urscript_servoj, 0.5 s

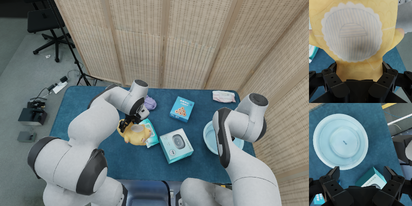R joints -13 -42 -7 -153 -6 112 49, 306 -372 312, 0 -1 -100, -94 34 -1, 85. L joints -10 -11 -8 -142 8 109 58, 344 171 211, -30 26 -92, -76 51 40, 77. Camera -93 -3 1186, 54 2 -84, 8 -100 2
servoj([-0.2304, -0.7274, -0.1269, -2.6726, -0.1035, 1.9514, 0.8488]) # right
rq_move(0) # right
servoj([-0.1808, -0.1947, -0.1338, -2.4787, 0.1313, 1.9020, 1.0086]) # left
rq_move(25) # left

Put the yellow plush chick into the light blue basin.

servoj([-0.4502, -0.7515, -0.2314, -2.6735, -0.2011, 1.9325, 0.9436]) # right
servoj([-0.3275, -0.0227, -0.2937, -2.2953, -0.0154, 2.0641, 0.7620]) # left
rq_move(145) # left
